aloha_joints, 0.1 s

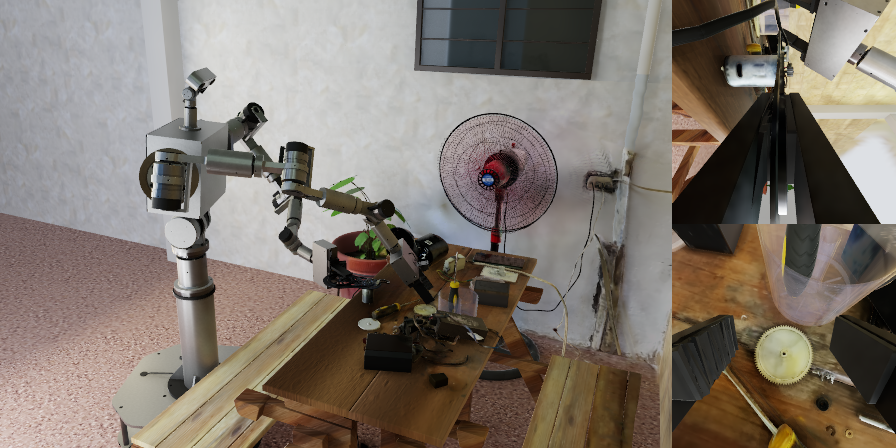R joints 1 77 -17 -30 86 41 53, 709 -203 71, 60 0 -80, 0 -100 0, 72. L joints 37 97 -10 -57 -107 -44 -38, 459 -108 65, 67 -74 1, 0 1 100, 7. Camera 617 -1835 875, -10 93 -34, 99 11 0
[0.645, 1.700, -0.181, -0.999, -1.872, -0.774, -0.666, 0.09, 0.022, 1.350, -0.300, -0.525, 1.495, 0.718, 0.918, 1.00]

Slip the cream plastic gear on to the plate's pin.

[0.645, 1.692, -0.187, -1.005, -1.883, -0.770, -0.653, 0.01, -0.013, 1.376, -0.280, -0.466, 1.502, 0.700, 0.880, 1.00]
